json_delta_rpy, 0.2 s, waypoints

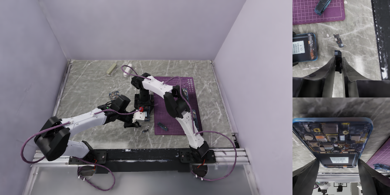R 281 -6 22, -21 -1 -98, -2 -100 1, 71. L 160 30 93, -11 -78 -61, -99 13 1, 14. Camera -181 10 954, 52 -3 -85, -1 -100 3

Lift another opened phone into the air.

{"right": {"position": {"x": 2.8, "y": -2.1, "z": 49.6}, "rotation": {"roll": 0.6, "pitch": -1.5, "yaw": -0.5}, "grip": 0.35}, "left": {"position": {"x": 1.7, "y": -7.4, "z": 2.9}, "rotation": {"roll": 0.0, "pitch": 0.0, "yaw": -0.1}, "grip": 0.00}}
